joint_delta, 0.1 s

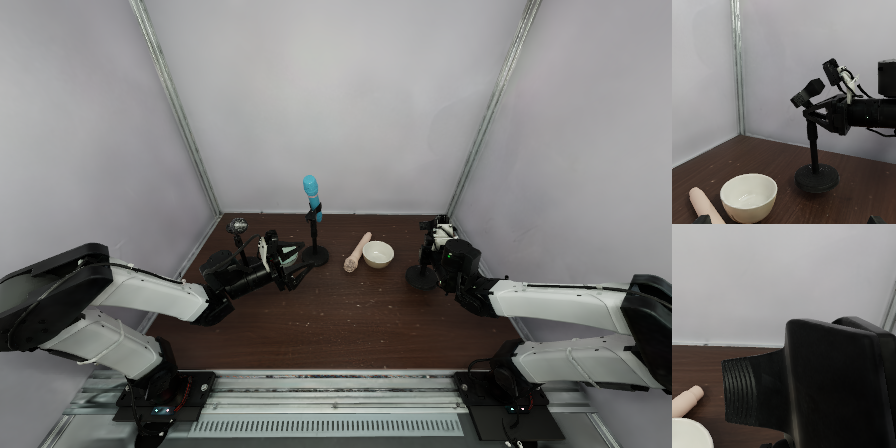R joints 36 67 22 36 40 1, 334 -290 210, 99 -7 -11, -6 -100 8, 24. L joints -48 81 21 71 17 -3, 220 81 249, 41 -89 18, -91 -42 0, 73. Camera -187 11 670, 79 -2 -62, -1 -100 2

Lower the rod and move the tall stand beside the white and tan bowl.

R511398475477366493476 L500500500500500500501
